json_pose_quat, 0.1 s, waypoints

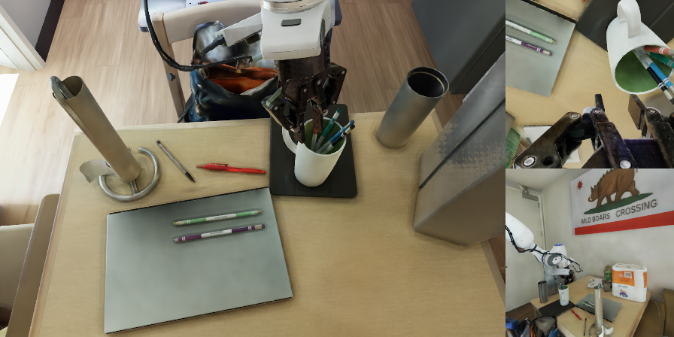R 722 90 225, 29 17 -94, -49 87 1, 34. Camera 1013 -17 667, -45 2 -89, 6 100 -1
{"arm": {"position": [0.722, 0.090, 0.225], "rotation": [0.165, -0.250, 0.953, 0.048], "gripper": 0.034}}

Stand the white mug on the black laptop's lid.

{"arm": {"position": [0.723, 0.092, 0.200], "rotation": [0.169, -0.247, 0.953, 0.051]}}
